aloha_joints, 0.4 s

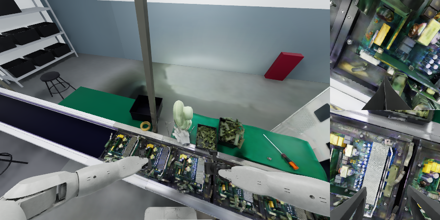R joints -35 -60 90 108 -101 -7 -50, 379 -243 139, 37 -2 -93, -5 -100 0, 60. L joints 35 45 -89 -87 116 10 -51, 409 205 39, 16 6 -99, 22 -98 -2, 0. Torso joints -37. Base. Camera 159 58 968, 66 0 -75, 0 -100 0
[0.605, 0.783, -1.548, -1.521, 2.021, 0.179, -0.887, 0.00, -0.611, -1.050, 1.578, 1.893, -1.769, -0.115, -0.878, 0.66, -0.037, 0.000, 0.000, 0.000]

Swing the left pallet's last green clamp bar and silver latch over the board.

[0.641, 0.768, -1.580, -1.511, 2.049, 0.182, -0.878, 0.00, -0.611, -1.050, 1.578, 1.893, -1.769, -0.115, -0.878, 0.67, -0.037, 0.000, 0.000, 0.001]
